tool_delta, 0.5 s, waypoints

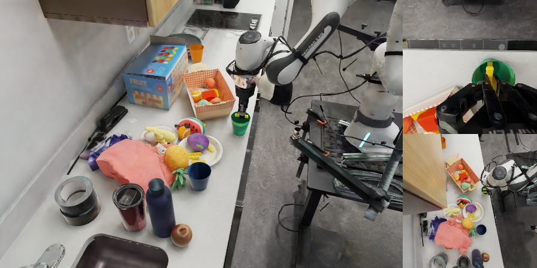R 158 758 921, 3 99 10, -23 11 -97, 11. Camera 850, -1 68 73, 100 1 0

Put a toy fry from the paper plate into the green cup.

R498504523500500501513
